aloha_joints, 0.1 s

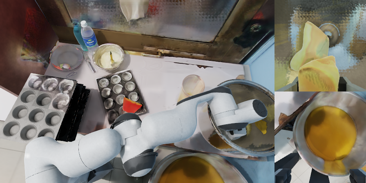R joints 0 -38 1 -159 0 121 45, 330 -216 316, 0 -2 -100, 1 -100 2, 78. L joints -17 69 -13 -39 17 101 44, 731 -59 136, -6 11 -99, -44 -90 -7, 37. Camera 274 45 966, 26 33 -91, 79 -62 0
[-0.295, 1.208, -0.230, -0.675, 0.298, 1.767, 0.772, 0.47, -0.001, -0.665, 0.019, -2.771, -0.005, 2.106, 0.789, 1.00]

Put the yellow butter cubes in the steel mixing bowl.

[-0.294, 1.205, -0.231, -0.678, 0.299, 1.768, 0.779, 0.71, -0.001, -0.665, 0.019, -2.771, -0.005, 2.106, 0.789, 1.00]
